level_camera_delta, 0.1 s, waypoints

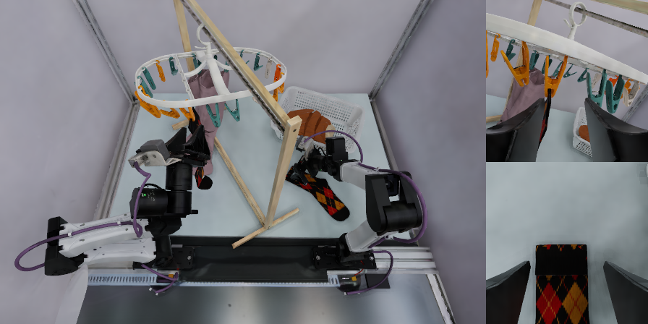R 200 909 516, -68 59 44, 53 -1 85, 85. L -134 510 394, 1 -37 93, 91 -38 -16, 46. Camera 967, -1 86 51, 100 2 0

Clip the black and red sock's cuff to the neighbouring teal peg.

R503512492496501500501 L500500500500499501501
